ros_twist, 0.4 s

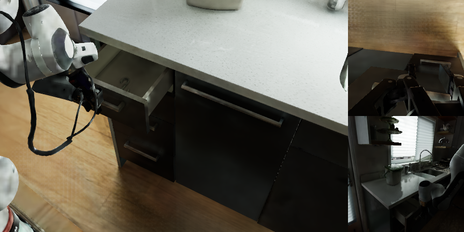R 419 115 -80, 8 -25 -96, -15 95 -26, 33. Camera -10 -518 783, 50 38 -78, 60 -80 0

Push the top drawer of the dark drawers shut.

twist: {linear: {x: 0.064, y: 0.009, z: 0.001}, angular: {x: 0.00, y: -0.07, z: 0.00}}
gripper: {position: 0.033}
